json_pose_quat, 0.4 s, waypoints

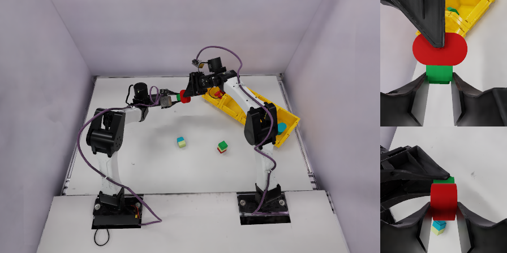R 471 5 178, 26 80 -53, 56 -58 -60, 31. L 472 50 150, 23 -97 -9, -80 -13 -59, 31. Camera -171 6 947, 51 -1 -86, -2 -100 0
{"right": {"position": [0.471, 0.005, 0.178], "rotation": [0.412, -0.851, -0.203, -0.254], "gripper": 0.031}, "left": {"position": [0.472, 0.050, 0.150], "rotation": [0.234, 0.407, -0.617, 0.631], "gripper": 0.031}}

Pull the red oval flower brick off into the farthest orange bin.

{"right": {"position": [0.461, -0.019, 0.195], "rotation": [0.412, -0.850, -0.205, -0.257], "gripper": 0.000}, "left": {"position": [0.473, 0.050, 0.150], "rotation": [0.232, 0.406, -0.618, 0.632], "gripper": 0.000}}
